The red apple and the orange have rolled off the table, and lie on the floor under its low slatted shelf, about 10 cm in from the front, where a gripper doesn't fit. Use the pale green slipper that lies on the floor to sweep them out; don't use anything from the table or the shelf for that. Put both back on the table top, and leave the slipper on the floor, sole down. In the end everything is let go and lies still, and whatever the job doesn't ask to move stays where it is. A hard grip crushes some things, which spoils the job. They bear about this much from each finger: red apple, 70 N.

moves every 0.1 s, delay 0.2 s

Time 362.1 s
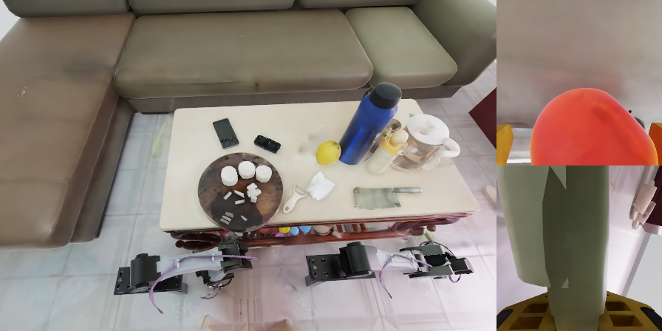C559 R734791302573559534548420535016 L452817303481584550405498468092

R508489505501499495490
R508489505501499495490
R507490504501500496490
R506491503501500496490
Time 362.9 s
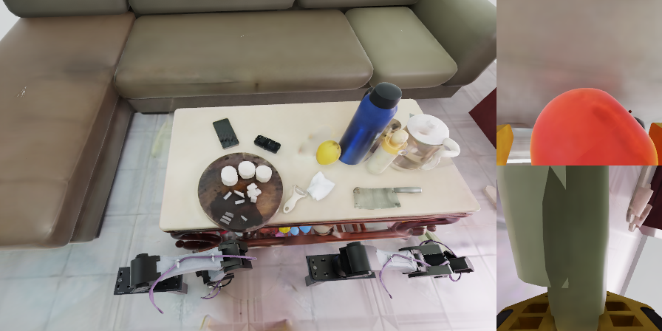C559 R734791303573558535547419536016 L452817303481584550405498468092

R504494499
R503496499
R502497499
R501499499
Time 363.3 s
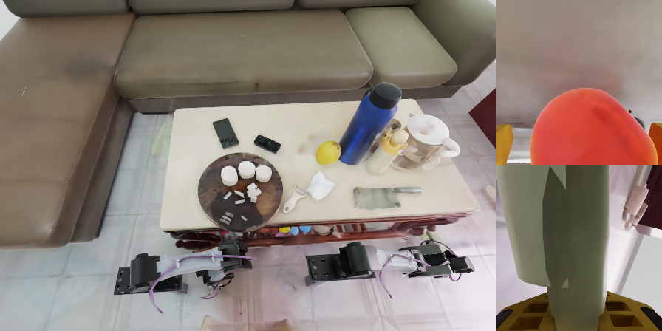C559 R735789304575556535545418536016 L452817303481584550405498468092

hold
hold
hold
R501499499500501500490
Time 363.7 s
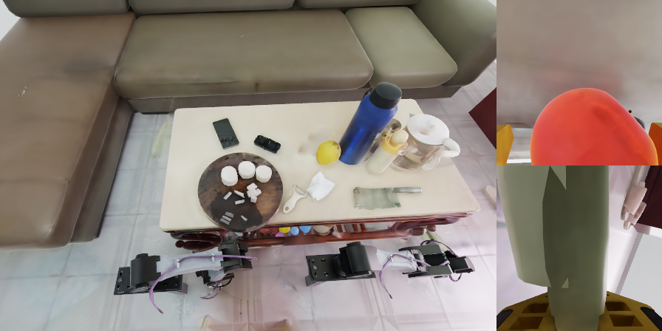C559 R736789304575556535545418535016 L452817303481584550405498468092

R501499499501502501490
R501498500502501499490
R501497501503500497490
R501495503502498495490
R499496505501495494490
R497497505500494494490
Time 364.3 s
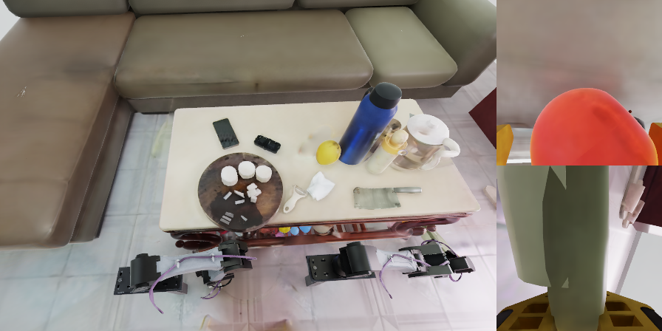C559 R736788304576554536544416533016 L452817303481584550405498468092

R494500506499493494490
R493502505498492493490
R490505505497492494490
R489508504496493495490
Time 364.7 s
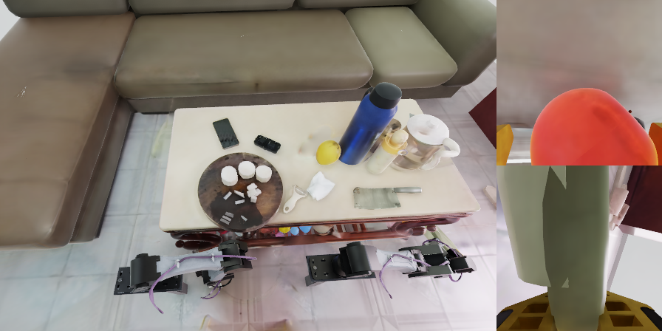C559 R738785305578549539538413532016 L452817303481584550405498468092

R489509503496494496490
R489511501497496498490
R488514499497497500490
R487517498498498502490
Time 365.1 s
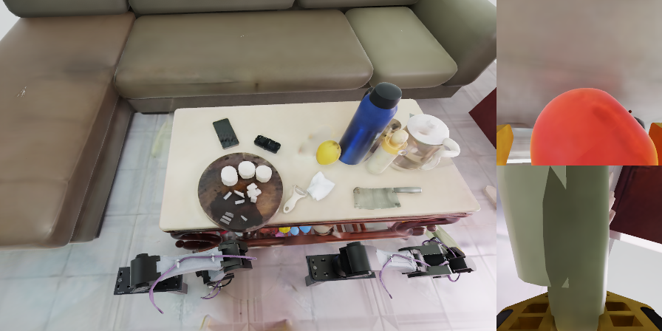C559 R738782307579543544529411535016 L452817303481584550405498468092

R488518498498498503490
R489516498498498502490
R490515499498499502490
R492511499
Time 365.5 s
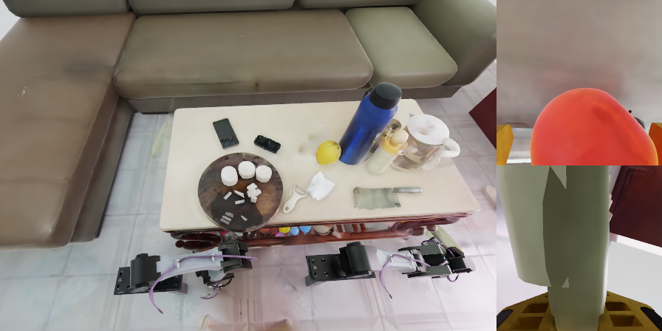C559 R737782308579542545527411536016 L452817303481584550405498468092

R496505499
hold
R503495499
R503495499
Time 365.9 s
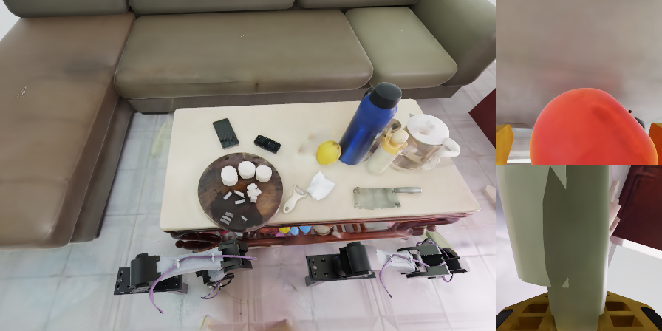C559 R734787308577545545529412538016 L452817303481584550405498468092

R503496499
R503497499
R503497499
R503497499
